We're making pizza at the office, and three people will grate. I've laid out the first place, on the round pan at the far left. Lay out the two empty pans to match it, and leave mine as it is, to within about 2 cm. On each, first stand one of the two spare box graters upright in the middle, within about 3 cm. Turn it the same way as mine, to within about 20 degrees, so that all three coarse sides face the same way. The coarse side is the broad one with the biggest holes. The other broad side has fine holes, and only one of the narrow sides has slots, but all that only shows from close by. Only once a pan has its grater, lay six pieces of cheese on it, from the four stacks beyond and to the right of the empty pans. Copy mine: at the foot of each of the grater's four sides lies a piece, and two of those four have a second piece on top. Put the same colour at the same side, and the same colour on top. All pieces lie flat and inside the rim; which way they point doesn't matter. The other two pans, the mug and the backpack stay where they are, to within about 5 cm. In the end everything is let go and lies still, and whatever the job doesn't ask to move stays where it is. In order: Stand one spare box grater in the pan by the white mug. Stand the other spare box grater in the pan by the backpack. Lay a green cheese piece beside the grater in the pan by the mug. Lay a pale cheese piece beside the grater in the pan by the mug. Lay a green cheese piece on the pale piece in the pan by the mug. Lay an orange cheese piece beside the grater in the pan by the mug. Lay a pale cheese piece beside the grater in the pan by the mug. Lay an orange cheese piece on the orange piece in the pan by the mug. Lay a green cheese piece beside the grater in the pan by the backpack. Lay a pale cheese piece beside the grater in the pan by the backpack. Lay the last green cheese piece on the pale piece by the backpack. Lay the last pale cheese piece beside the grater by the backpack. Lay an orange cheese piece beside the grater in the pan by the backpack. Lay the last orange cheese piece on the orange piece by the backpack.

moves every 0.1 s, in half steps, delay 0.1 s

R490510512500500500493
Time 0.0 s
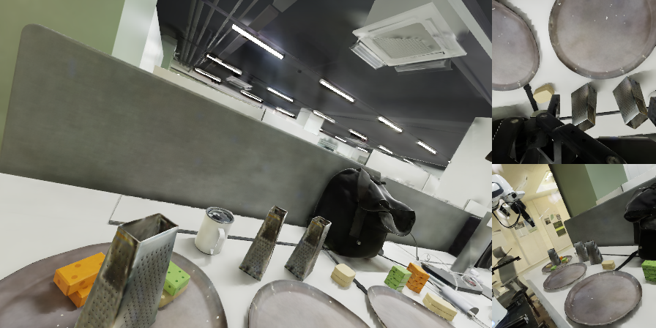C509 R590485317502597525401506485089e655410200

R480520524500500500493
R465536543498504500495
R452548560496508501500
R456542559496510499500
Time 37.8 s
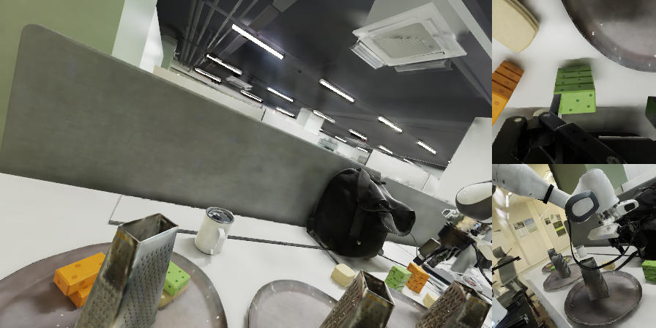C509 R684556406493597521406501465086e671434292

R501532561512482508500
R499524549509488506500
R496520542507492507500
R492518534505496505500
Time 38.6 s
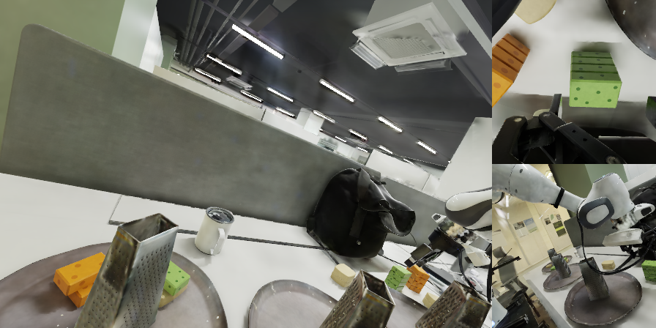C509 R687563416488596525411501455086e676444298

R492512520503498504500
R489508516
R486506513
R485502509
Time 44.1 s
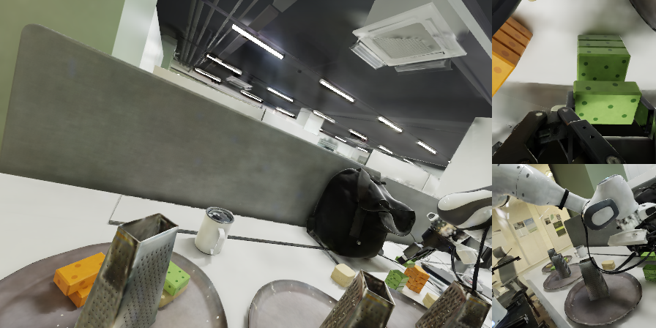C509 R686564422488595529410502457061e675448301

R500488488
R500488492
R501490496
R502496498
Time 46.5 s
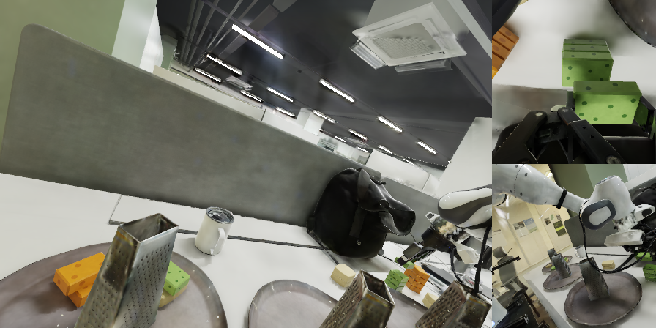C509 R681564418486596526411499454061e675446300

R425494439500478498490
R427490434501472496490
R424492429501468496490
R446490441501474496490
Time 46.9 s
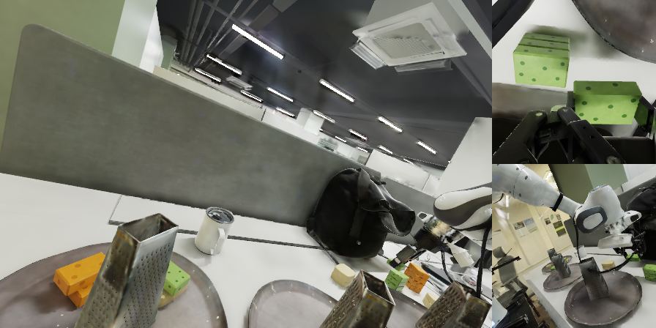C509 R669566413482596524417498445061e673442298

R446490439499474496490
R445490437499472496490
R436492431499468496490
R451490444501474496490
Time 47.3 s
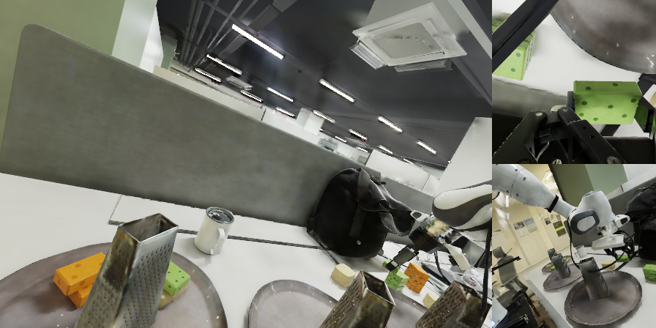C509 R659567406480596520425498434061e672439296

R450490440501474496490
R447488437501472496490
R440488428499468496490
R454488441499474496490
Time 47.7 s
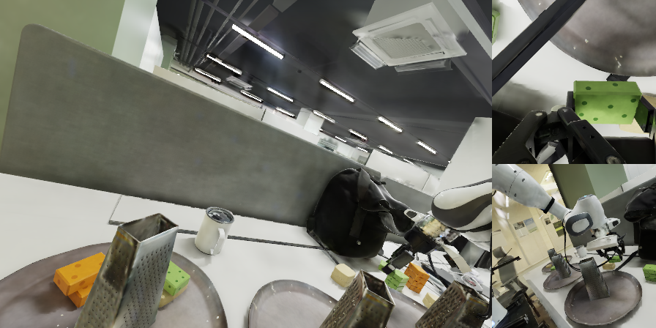C509 R649567399478596517435499424061e670436294

R456486439499474494490
R453486434501472494490
R445486425501468494490
R460486438501474494490
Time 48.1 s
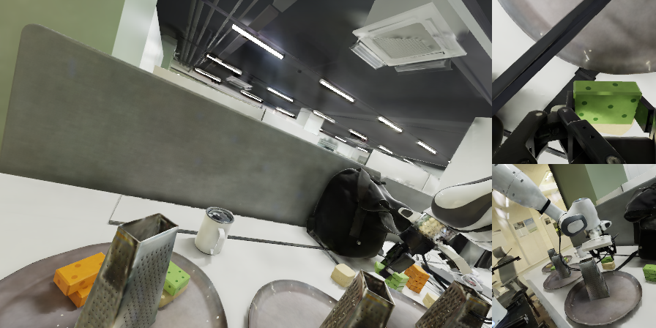C509 R640567391477596513447498415061e669433292

R461484434501474494490
R462486430501472494490
R453486421500468492490
R466486437501476494490
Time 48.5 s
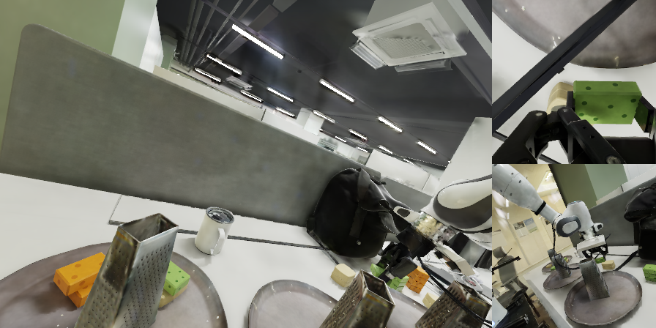C509 R631567383476597509459498409061e666429290

R467488433501474494490
R468490429502472491490
R462492418502468491490
R473492434503476493490
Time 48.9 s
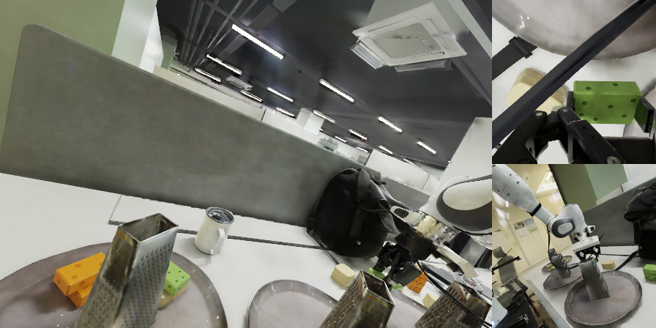C509 R624567374477597505473498404061e664426288

R473492430503474493490
R474496426503472493490
R468498416503468493490
R477496433503476493490
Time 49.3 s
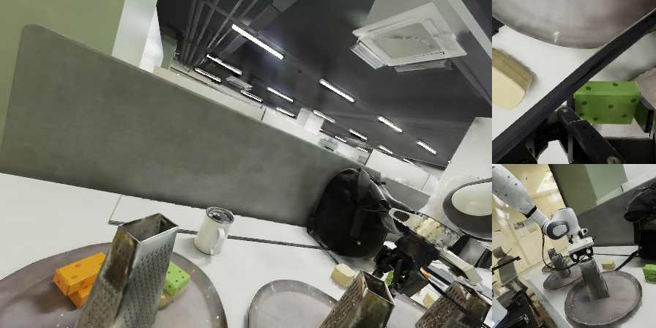C509 R617567364478598501487498401061e662424285

R479500431505474493490
R478502429505472493490
R472506418505468495490
R480502435503476495490
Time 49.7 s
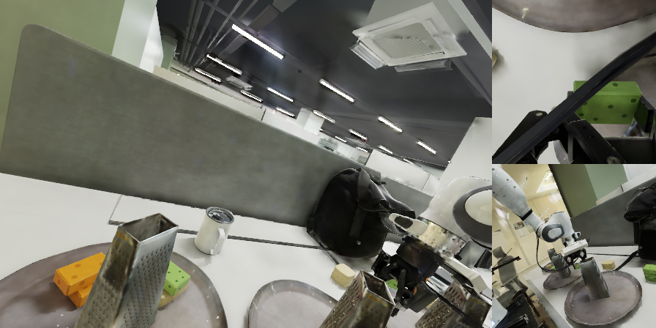C509 R612569354480598498501498400061e661422283

R481506430504474497490
R482510428506472497490
R479516419506468499490
R486510436504476499490
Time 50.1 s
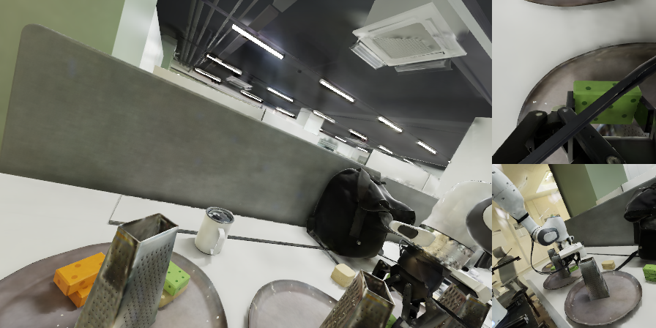C509 R607571344480598495515498401061e659421282

R485514434504476499490
R485518434502476502490
R482524424503474504490
R484520438503480504490
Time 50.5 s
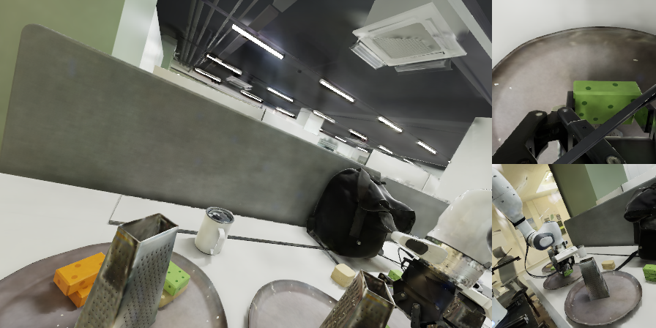C509 R603575333479598493527498404061e659421282

R483526440501486506490
R482528446500490508490
R483532450500494510490
R483532454500496510490
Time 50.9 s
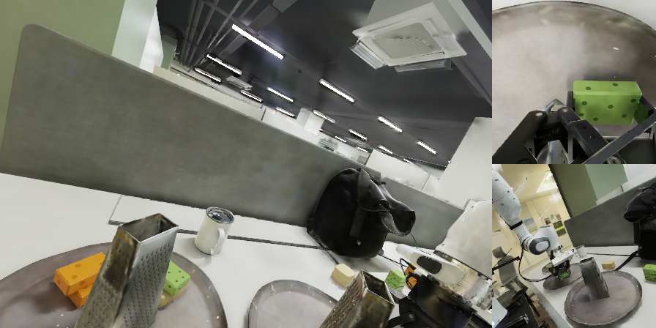C509 R600578324478597490535499406061e659421283

R487528462500496508490
R493528475499498506490
R499528486
R501528494
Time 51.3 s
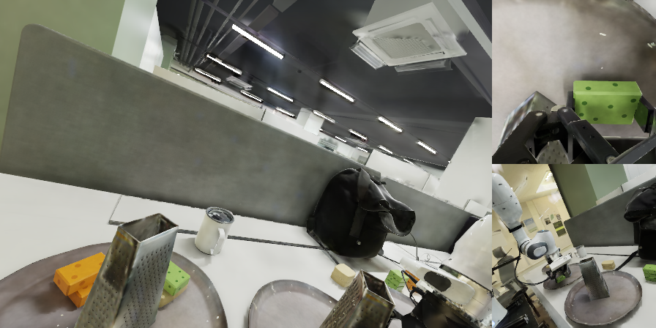C509 R598581318474596489536499407061e660424286

R501528496
R500528498
R500528498502500502490
R500524500
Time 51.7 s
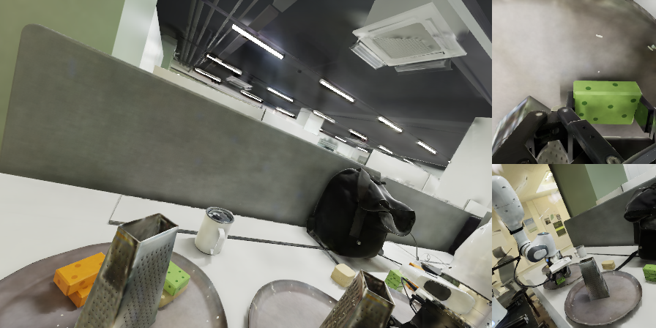C509 R598584317473596488536499407061e659426288

R501518504
R503514506
R503510507
R504508509
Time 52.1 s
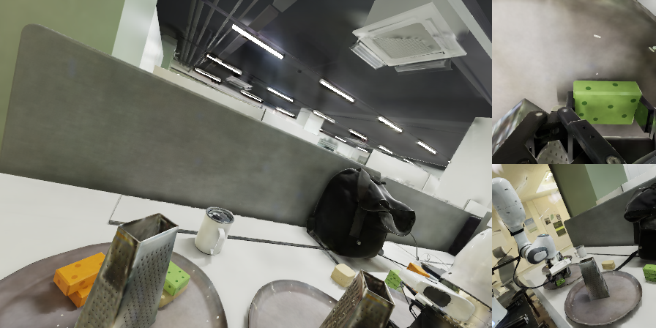C509 R598586316473596488536499407061e659427290

R504508509
R501506506
R501504504
hold
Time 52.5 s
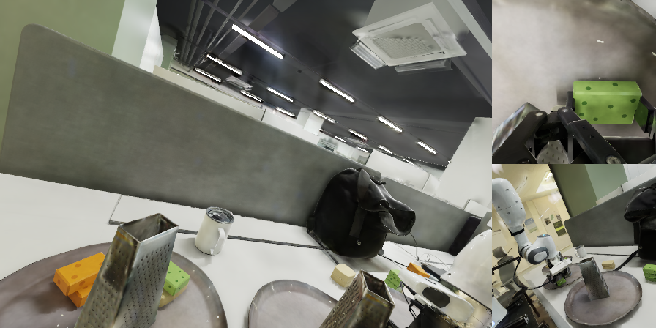C509 R598587317473596489536500407061e658428290

hold
hold
hold
R500500500498500502520
R500498500498500502520
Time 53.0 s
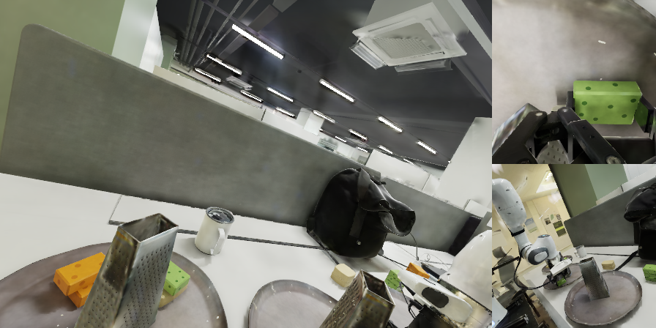C509 R598587317473596489536500407061e658428291

R500498500498500502520
R500498498498500500513
R500478498
R500458498
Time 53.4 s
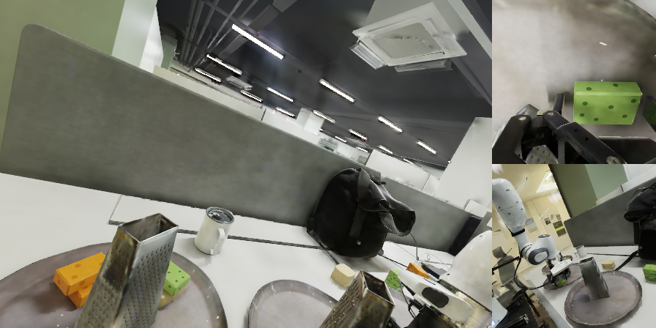C509 R598587317472596490536500407081e659428290

R509436527502498489500
R524422554506496477500
R535426577509492470500
R535430587510490468500
